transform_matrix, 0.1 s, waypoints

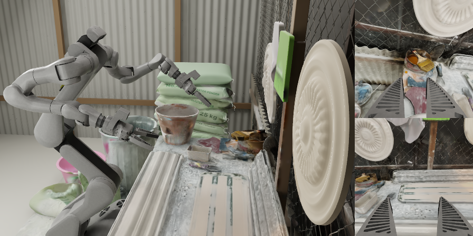R 343 -258 217, 94 -1 -35, -1 -100 -1, 118. L 571 294 229, 76 -18 -63, -7 -98 21, 58. Camera 608 -1699 865, -10 93 -34, 99 11 0
right matrix: 0.349 -0.011 0.937 0.343 -0.011 -1.000 -0.008 -0.258 0.937 -0.008 -0.349 0.217; gripper: 0.118
left matrix: 0.652 -0.066 0.755 0.571 0.114 -0.976 -0.184 0.294 0.749 0.207 -0.629 0.229; gripper: 0.058

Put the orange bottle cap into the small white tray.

left matrix: 0.668 -0.060 0.742 0.589 0.115 -0.977 -0.182 0.295 0.735 0.207 -0.645 0.221; gripper: 0.053
